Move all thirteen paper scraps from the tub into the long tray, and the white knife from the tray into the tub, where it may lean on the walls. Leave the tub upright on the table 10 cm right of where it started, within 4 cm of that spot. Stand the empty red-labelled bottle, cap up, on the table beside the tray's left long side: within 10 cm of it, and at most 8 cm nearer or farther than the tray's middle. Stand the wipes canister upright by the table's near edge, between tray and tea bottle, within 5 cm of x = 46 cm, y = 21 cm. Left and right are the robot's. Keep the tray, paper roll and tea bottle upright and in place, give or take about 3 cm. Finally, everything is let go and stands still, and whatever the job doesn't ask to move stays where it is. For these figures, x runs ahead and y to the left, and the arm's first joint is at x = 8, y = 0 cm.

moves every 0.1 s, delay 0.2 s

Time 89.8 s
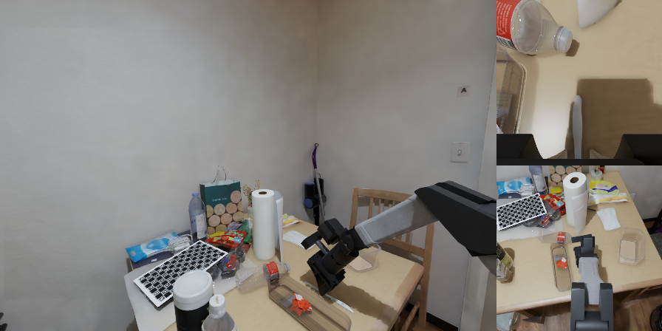C509 R555631396464584541575500566028

R501503497
R501503497
R501503497
R501502497
R501502497
R501502498
R502502498499500499472
R501502498499500499472
R501502498499500500486
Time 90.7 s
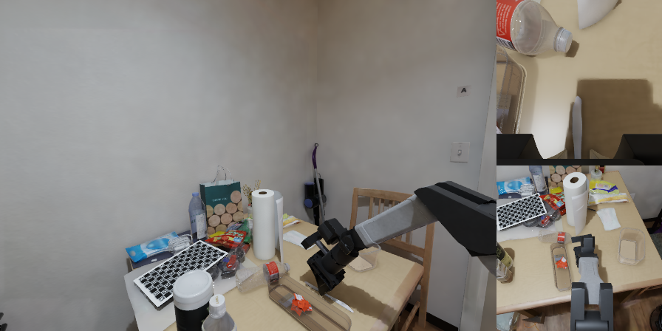C509 R555632396465584541575499566014

R500502498499500500492
R501502498499500500492
R501502498499500500492
R501502498
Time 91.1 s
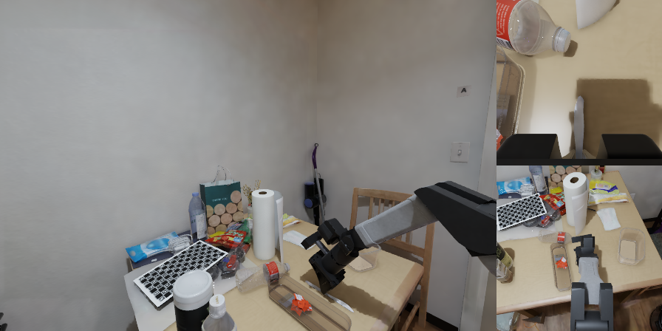C509 R555632396465584542575499566008

R501502498
R501502498
R501502498
R500502498
R500502498
R501502498
R501502498
R500502498
R500502498
R501502498
R500502498
R500502498
R499491501501500501492
R498480504503500502492
R499458506
R500436509502499501492
R498415518504500502492
R491417533512500506492
R489429536516500508492
R493424528512500506492
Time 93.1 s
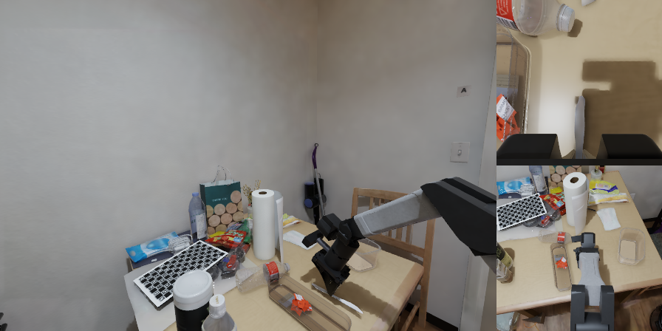C509 R558623392470590532576502565008

R509424534512503506492
R506431539516503507492
R518433546518505508492
R523440544518506507492
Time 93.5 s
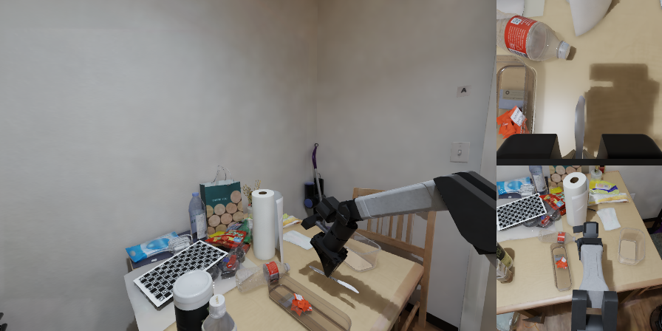C509 R560613397469588536578502563008

R526440547520507508492
R528443547520507508492
R517446535517504507492
R517445535518504506492
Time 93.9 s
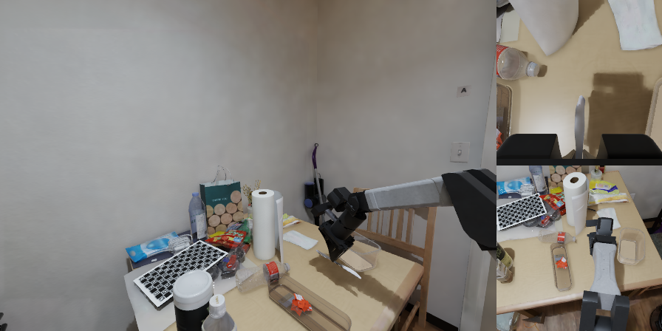C509 R569609407469584545583501556008

R518443539520504507492
R524441544521506507492
R520445535518505506492
R521445536518505506492
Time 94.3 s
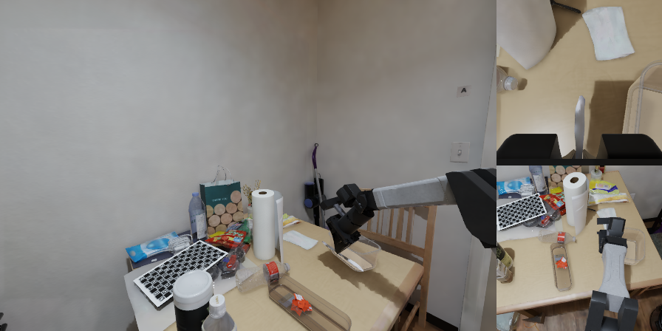C509 R576606415469579553586500550008

R520445538518505506492
R525443542519507507492
R520449536517506505492
R522456534515506505492
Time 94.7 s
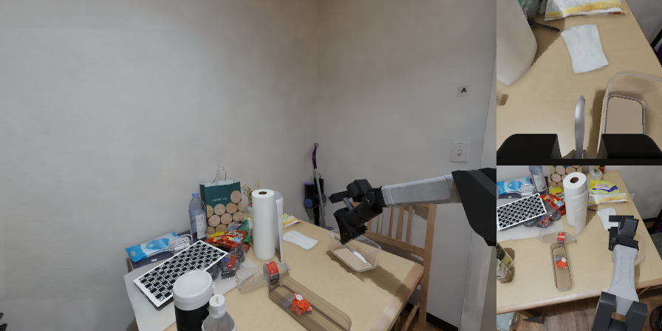C509 R584600424470572563589498545008

R522460535514506506492
R527459541516508506492
R522463533513506505492
R522473531512506505492
